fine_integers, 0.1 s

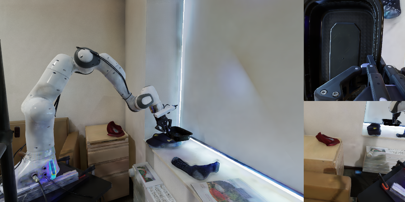R 544 -458 194, 14 -40 -91, -74 56 -37, 11. Camera -366 -812 543, 88 46 -13, 47 -88 1
54363,-45836,19434,12847,-27412,6705,1105

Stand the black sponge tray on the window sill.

55184,-50080,18929,12676,-27690,6295,12
